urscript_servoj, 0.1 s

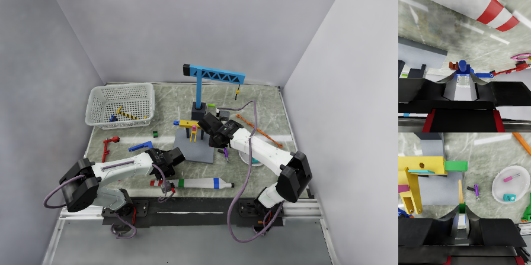R joints 45 89 74 -54 25 48, 264 -104 149, 53 -7 -85, -13 -99 0, 15. L joints -57 79 46 -52 -21 102, 207 160 78, 34 12 -93, -39 92 -2, 32. Camera -150 -2 952, 50 -2 -86, 0 -100 2
servoj([0.7939, 1.5463, 1.2848, -0.9485, 0.4387, 0.8430]) # right
rq_move(210) # right
servoj([-0.9874, 1.3856, 0.8057, -0.9053, -0.3646, 1.7721]) # left
rq_move(162) # left

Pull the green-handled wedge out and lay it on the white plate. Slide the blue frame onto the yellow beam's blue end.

servoj([0.7823, 1.5149, 1.2641, -0.9545, 0.4239, 0.8223]) # right
rq_move(255) # right
servoj([-0.9604, 1.3713, 0.8337, -0.9507, -0.3026, 1.7728]) # left
rq_move(255) # left
